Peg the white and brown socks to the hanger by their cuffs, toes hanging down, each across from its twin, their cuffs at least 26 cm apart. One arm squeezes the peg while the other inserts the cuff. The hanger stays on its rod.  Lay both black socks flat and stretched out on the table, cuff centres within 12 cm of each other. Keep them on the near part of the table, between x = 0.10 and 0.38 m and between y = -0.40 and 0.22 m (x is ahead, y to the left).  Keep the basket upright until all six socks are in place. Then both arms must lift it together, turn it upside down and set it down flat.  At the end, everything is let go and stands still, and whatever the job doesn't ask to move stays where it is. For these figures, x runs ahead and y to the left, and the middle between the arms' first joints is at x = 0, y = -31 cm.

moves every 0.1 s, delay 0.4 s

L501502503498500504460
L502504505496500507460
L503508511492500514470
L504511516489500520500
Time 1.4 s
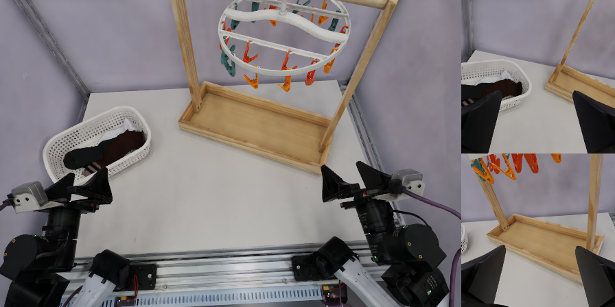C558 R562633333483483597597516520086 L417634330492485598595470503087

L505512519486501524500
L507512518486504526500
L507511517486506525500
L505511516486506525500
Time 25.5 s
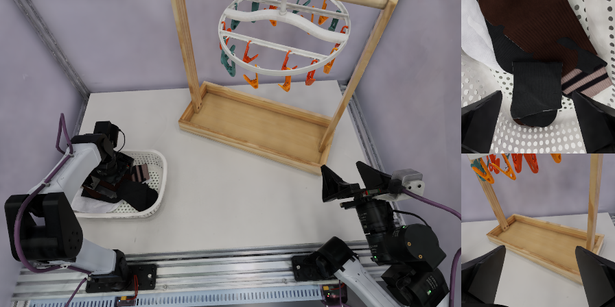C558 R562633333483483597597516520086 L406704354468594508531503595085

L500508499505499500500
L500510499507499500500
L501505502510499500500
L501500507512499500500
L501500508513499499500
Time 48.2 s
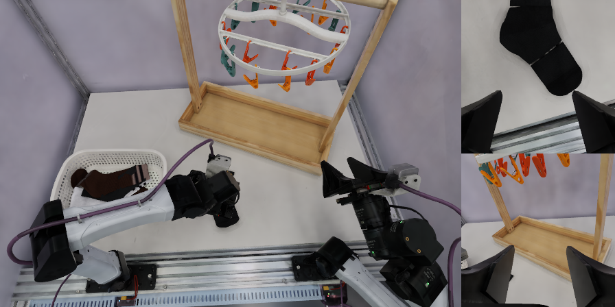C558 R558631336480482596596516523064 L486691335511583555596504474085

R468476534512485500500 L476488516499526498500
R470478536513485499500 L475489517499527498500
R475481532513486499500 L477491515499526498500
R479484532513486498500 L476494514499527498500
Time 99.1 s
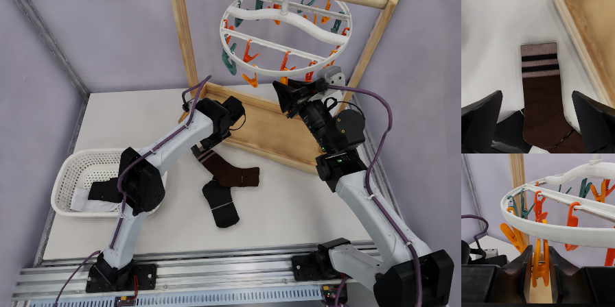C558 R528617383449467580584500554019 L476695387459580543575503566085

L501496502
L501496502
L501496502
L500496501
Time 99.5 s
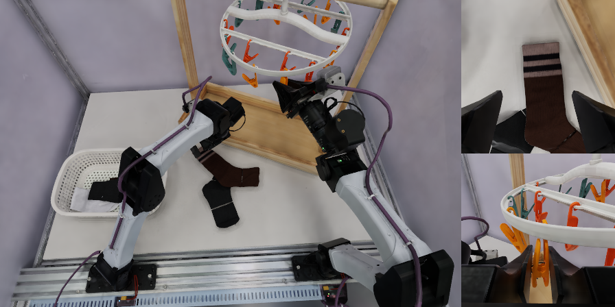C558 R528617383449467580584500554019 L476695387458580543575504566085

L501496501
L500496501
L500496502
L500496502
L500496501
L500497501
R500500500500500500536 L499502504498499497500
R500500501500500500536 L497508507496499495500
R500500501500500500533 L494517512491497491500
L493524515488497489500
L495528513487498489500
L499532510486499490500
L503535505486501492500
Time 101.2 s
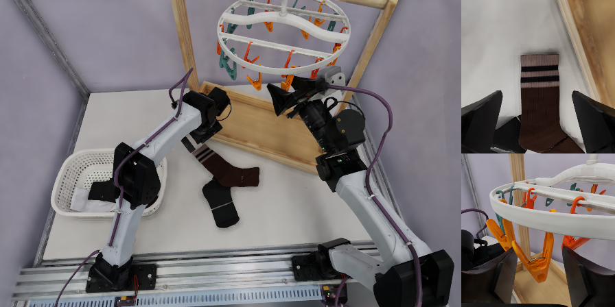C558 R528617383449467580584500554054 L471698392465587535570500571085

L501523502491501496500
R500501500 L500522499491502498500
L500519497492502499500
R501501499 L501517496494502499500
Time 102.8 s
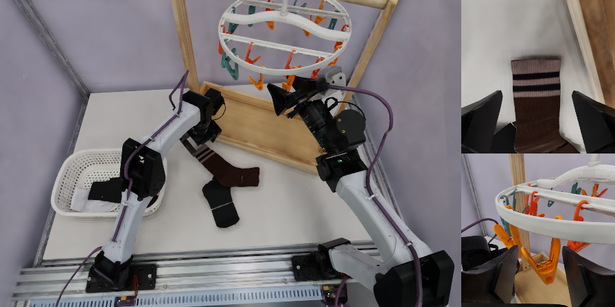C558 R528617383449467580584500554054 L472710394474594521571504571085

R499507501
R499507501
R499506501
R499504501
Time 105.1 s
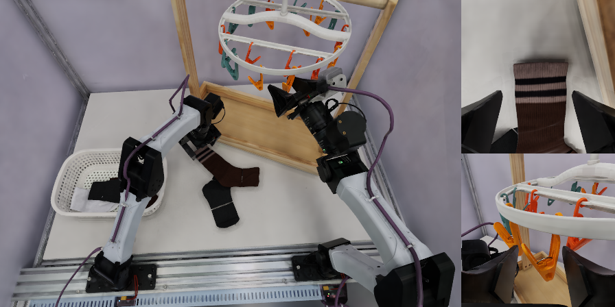C558 R529617382449467580584500554054 L471715393474595520570505571085

L502507503
L502506503
L501506502
L501506502
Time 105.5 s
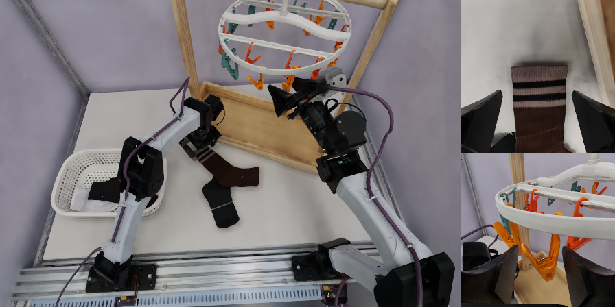C558 R529617382449467580584500554054 L471716393474594520570504571085

L501506502
L501506501
L500506500
L500505500
L499504500
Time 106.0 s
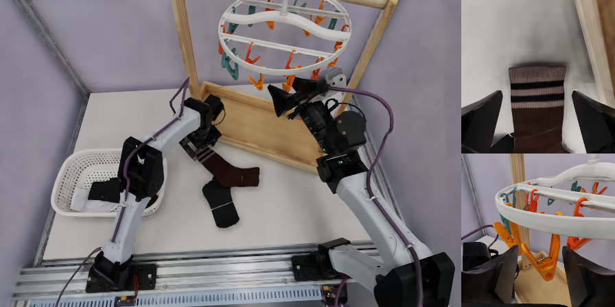C558 R529617382449467580584500554054 L471716394475594521570503571085

L499503500
L499503500
L499503500
L499503500
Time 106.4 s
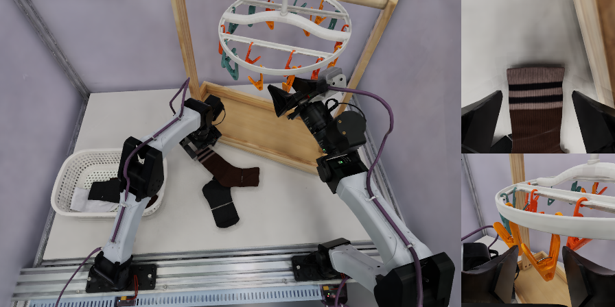C558 R529617382449467580584500554054 L471717394475594521569502572085

L499503500
L500503500
L500503500
L500502500
hold
L500498501
L500498501
L500498501
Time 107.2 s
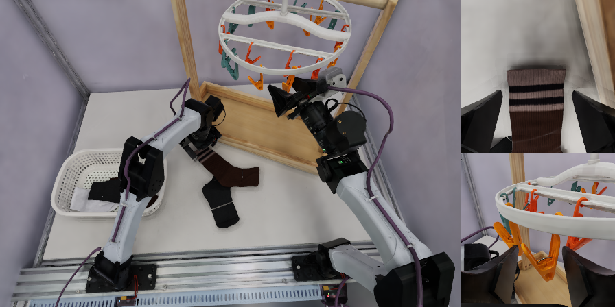C558 R529617382449467580584500554054 L471718394474594521569503572085

L501498500
L501498500
L501498500
L500498501501500500495
L500498501501500500495
L500498501501500500492
L500498501501501500492
L500498501501500500492
L500498500500500500492
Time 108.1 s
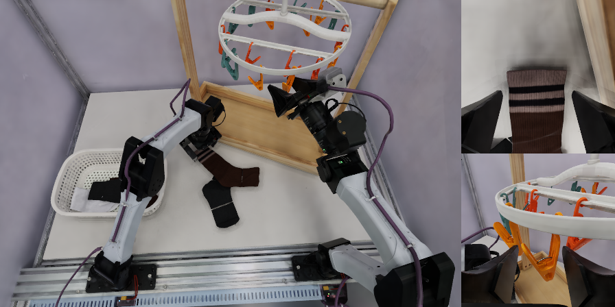C558 R529617382449467580584500554054 L471718394474594521569503572083

L500499500500500500492
L500499499500500500492
L501499500500500499492
L500499499500500500492
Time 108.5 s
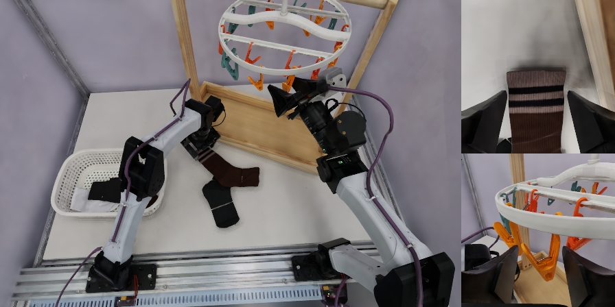C558 R529617382449467580584500554054 L471718394474594521569503572074

L500499500500500500492
L500499499500501500495
hold
hold
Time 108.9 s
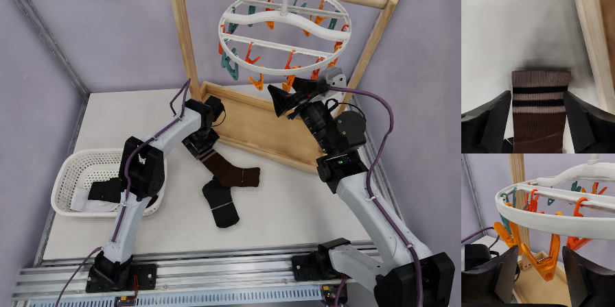C558 R529617382449467580584500554054 L471718394474594521569503572062

hold
hold
hold
hold
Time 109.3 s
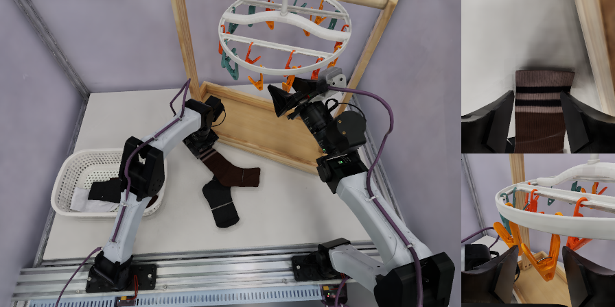C558 R529617382449467580584500554054 L471718394474594521569503572056

L500498500
L501497500
L501497500
L500497501
L500497501
L500497501
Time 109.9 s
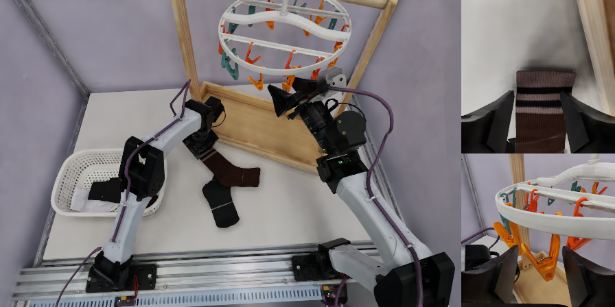C558 R529617382449467580584500554054 L471719394474594521569503572056

L501497500
L501498500
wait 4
L500500500500499500530
L500500500500499500530
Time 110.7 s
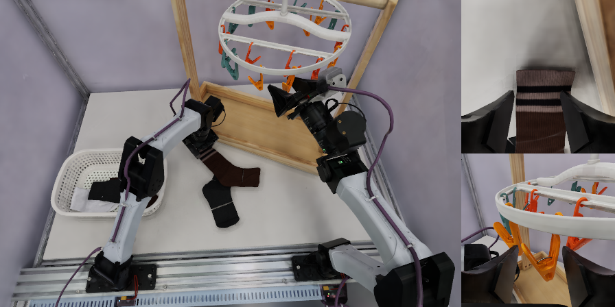C558 R529617382449467580584500554054 L471718394474594521569503572056

L500500501500499499522
hold
hold
hold
hold
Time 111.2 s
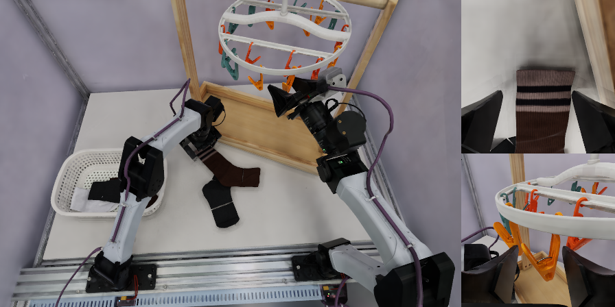C558 R529617382449467580584500554054 L471718394474594521569503572085

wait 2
L504500501500502500500
L506499503500504500500
L507501504500505500500
L506506504499506500500
L504514500497505501500
L502520498496505502500
L502521498496504502500
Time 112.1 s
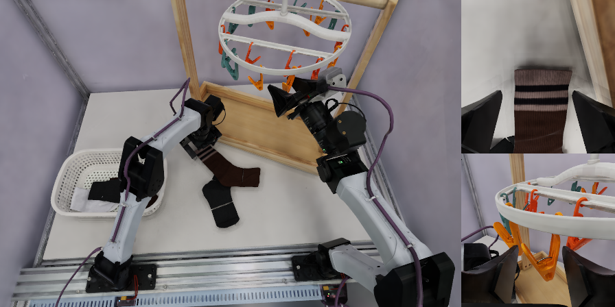C558 R529617382449467580584500554054 L471717395474594522569502572085

L502521498496503501500
L502521498496503501500
L502521497496503501500
L501521496496503502500
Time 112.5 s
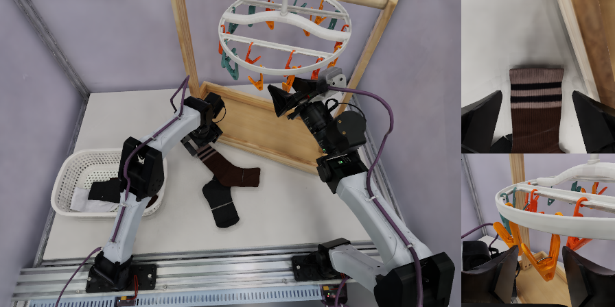C558 R529617382449467580584500554054 L472715397476594525571500570085

L501521496496503502500
L500520496496502502500
L500516495496502501500
L501509497
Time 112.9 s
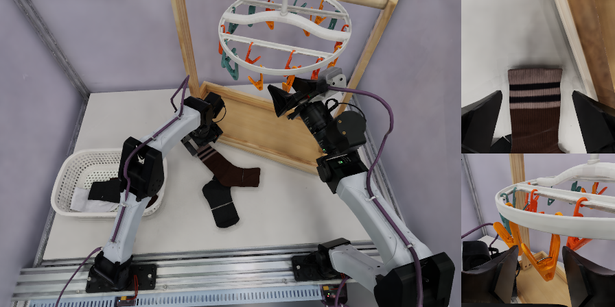C558 R529617382449467580584500554054 L472715397476594525572499570085

L501506498
L501504499
L501504500
L501503500
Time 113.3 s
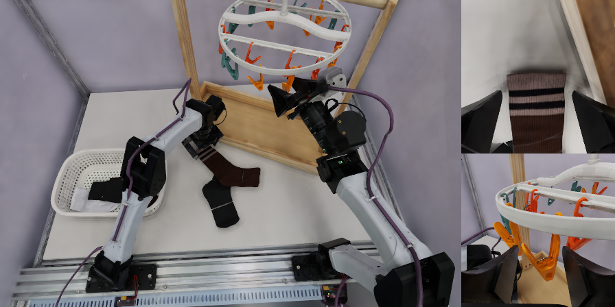C558 R529617382449467580584500554054 L472719396475594523573502568085

L501502501
L501502501
L501503501501499500495
L501503501500499500495
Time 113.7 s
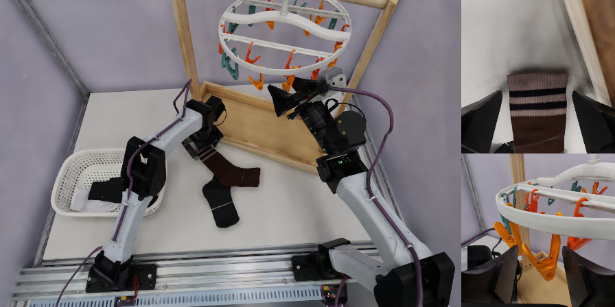C558 R529617382449467580584500554054 L472720396476594522573503568085

L501503500500499500492
L500502500500499501492
L499502499500499501492
L499502499500499501492
L499502499500499501492
L499502499500499501492
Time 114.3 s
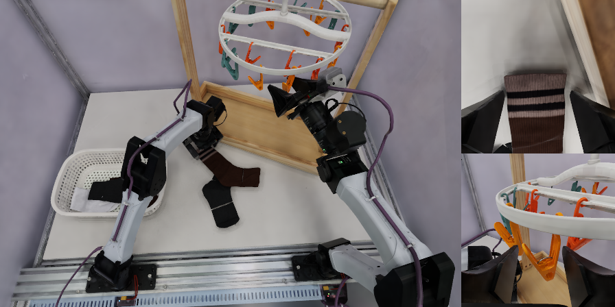C558 R529617382449467580584500554054 L473720396476594523574502568078

L499502498500499501492
L499502498500499501495
R500499499 L499497499500499501495
R501498499500498500500 L499492499500499501506
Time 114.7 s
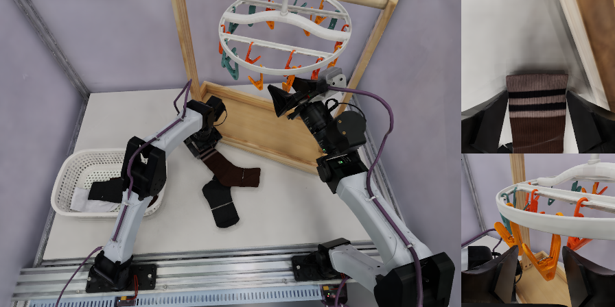C558 R529617382449467580584500554054 L473720396476594523574502568071

R501497498500496500500 L500482499
R502496496499494500500 L501472499501500501500
R502494496499493500500 L503460496503501502500
R500492494500491500500 L503449491505501504500
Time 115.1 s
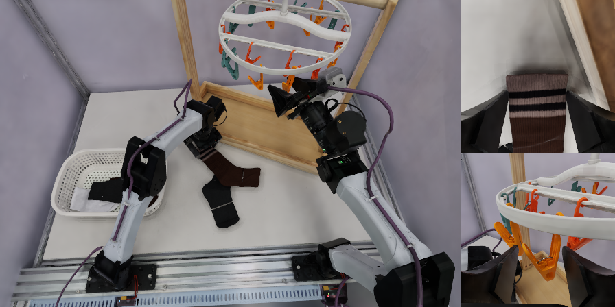C558 R529617382449467580584500554054 L473720396476594523574502568070

R499490494500491501500 L505441487508502507500
R498491494500491501500 L505433485511503509500
R498492495500492501500 L501437488512502508500
R498491495500493501500 L499431488514503508500
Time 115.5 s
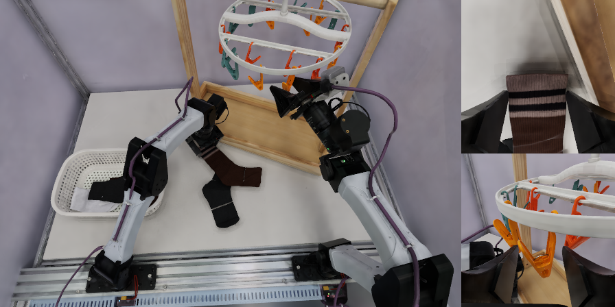C558 R530618382446468578582500557054 L475718397477594524574501567070

R499489494501493501500 L498425488516503508500
R499488495501494501500 L496430492516502507500
R500490496501495501500 L500428490517505506500
R499491497502497501500 L502428488518508506500
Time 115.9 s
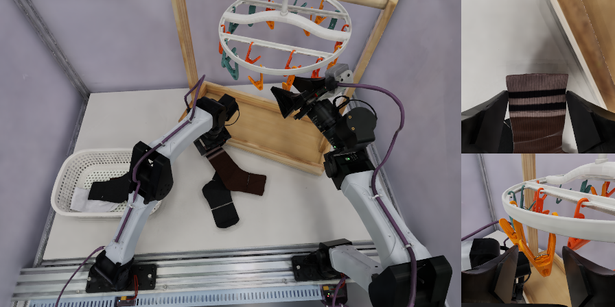C558 R530617381441469574578500563054 L481710393472592529579504562070

R499492498 L498435490516507505500
R500492498 L499435488517509506500
R501492498 L498440489516510507500
R501493499 L498444491516511507500
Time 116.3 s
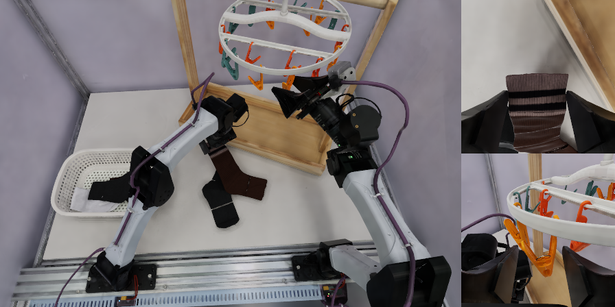C558 R530616380437470572575501566054 L484701390469587538582504558070

R501494499 L497452495513508505500
R501496500 L495454497513507504500
L494455499512505503500
L493455498512505502500
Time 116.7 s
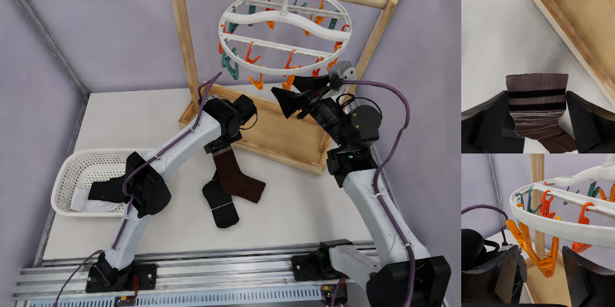C558 R529616379436469570574501567054 L489689385470581551587502549070

L495454497512505502500
L494455497512504501500
L493456498511503501500
L493459499511503501500
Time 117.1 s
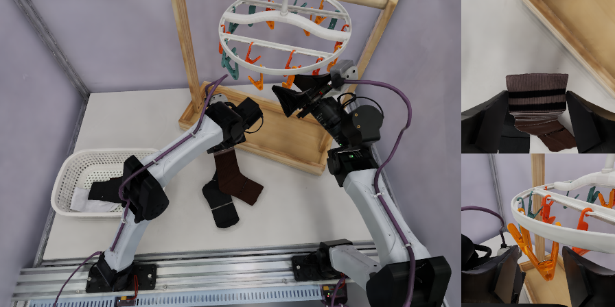C558 R529614379436467570574500567054 L491685383471577557591503542070

L493460499510502501500
L492461499510502501500
L491462499509501500500
L490463500509500499500
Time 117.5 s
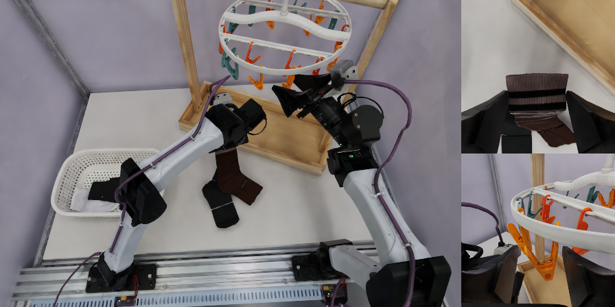C558 R529614379436467570574500567054 L493681382473574562593503536070

L488464501508499499500
L488466501508499499500
L488467501508499499500
L488467501507499499500
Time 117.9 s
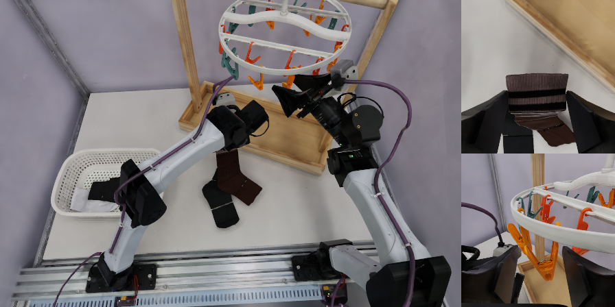C558 R529614379436467570574500567054 L494680381474572564594504533070

L490469501507499499500
L493476501505499499500
L495487501
L498497500
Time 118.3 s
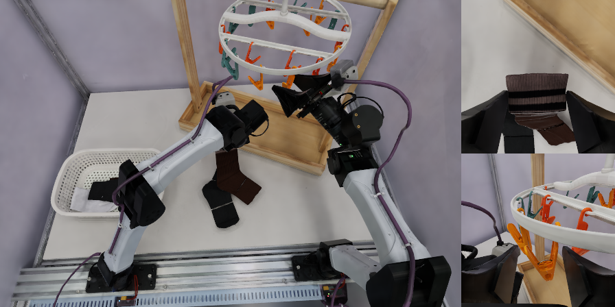C558 R529614379436467570574500567054 L494679381474572565594504533070

L500502500
L500502499
L501503500
L501504500
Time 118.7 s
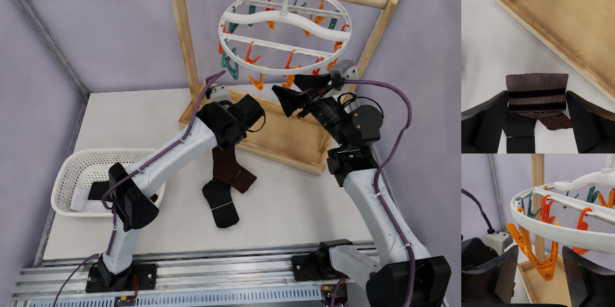C558 R529614379436467570574500567054 L491670381474567569594500534070

L501505500
L501505500
L502505500
L502505500
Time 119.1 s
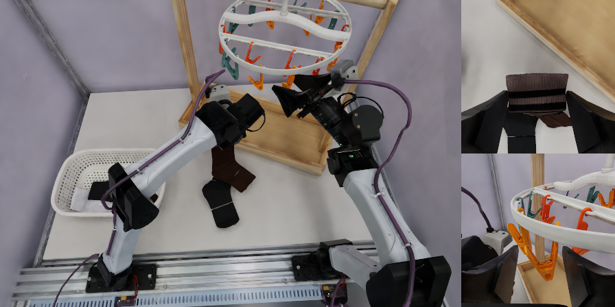C558 R529614379436467570574500567054 L491670381474567569594501534070

L501505500
L502505500
L501504500
L502504500
L501504500
L501503500
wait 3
R500500500499500500460 L502497497502503499500
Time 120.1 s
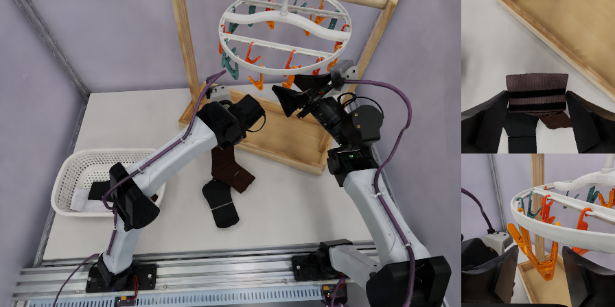C558 R529614379436467570574500567054 L491670381474567569594502534070

R500500500500500500460 L504493495505506499500
R500499500500500500460 L507486490510512499500
R499500499500499500481 L510469486516517498500
R499500499500499500483 L514454485521520495500
R498500499500499500483 L516446488525521494500
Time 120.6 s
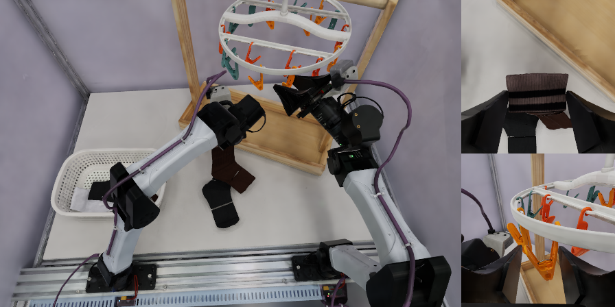C558 R530614379437468570574501567032 L491672381473568569594502534070

R498500499500499500483 L515448492526520494500
L514454494526520496500
L515456494525519496500
L516456493525519495500
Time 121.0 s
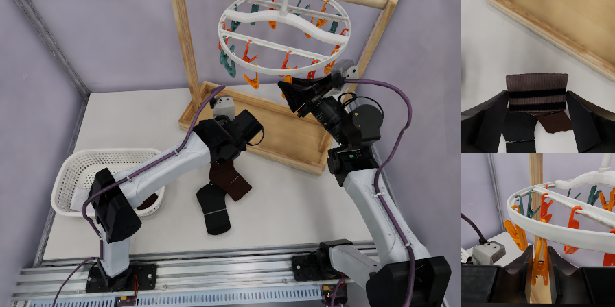C558 R530614379437468571574501567017 L493671375484563576598502519070

L517454493525519493500
L518454493525519491500
L520454493525520490500
L523455491524521488500
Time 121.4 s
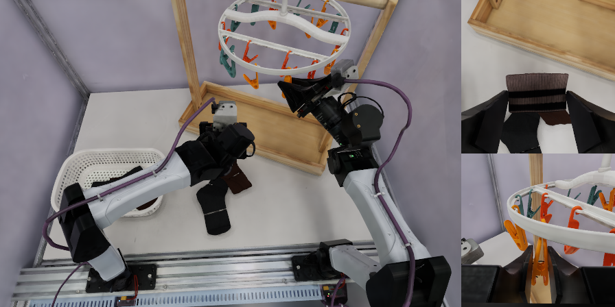C558 R530614379437468571574501567017 L496665370500550586600500500070

L525457490524522487500
L525456489523522486500
L526456490524522485500
L526455489524522483500
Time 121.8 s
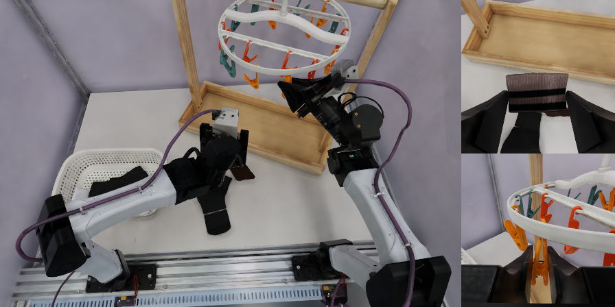C558 R530614379437468571574501567017 L500658367519532593598500480070

L526455488524523482500
L524455488524523482500
L524453488524522482500
L522454490523521482500
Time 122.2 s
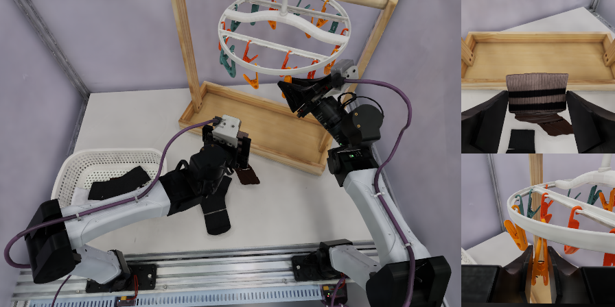C558 R530614379437468571574501567017 L504654366534517592594499466070

L523460494521519484500
L524467496519518487500
L524472499517515489500
L525471501515514490500
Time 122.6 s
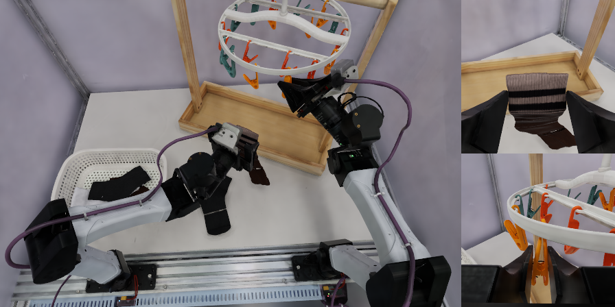C558 R530614379437468571574501567017 L511649363552498585585496448070

L526467506513511490500
L527462510512509490500
L524462512510506491500
L521468512509505493500
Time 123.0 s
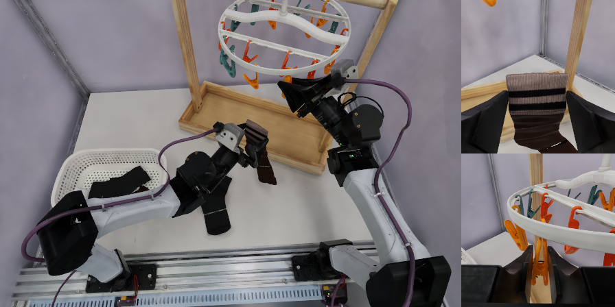C558 R530614379437468571574501567017 L519645364564481575576497435070

L517473510507503495500
L511476506506503495500
L509479505505502496500
L507481504505502497500
